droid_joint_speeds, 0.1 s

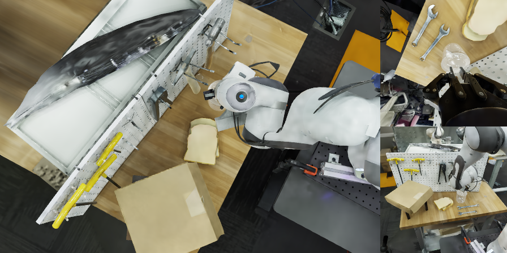R joints 47 25 -36 -139 -4 167 65, 526 48 126, 19 -22 -96, 74 67 0, 26. Camera 461 383 1410, 7 -14 -99, -88 -48 0

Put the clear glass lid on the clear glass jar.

[-0.04, -0.02, 0.03, 0.00, -0.05, 0.00, 0.03, 1.00]
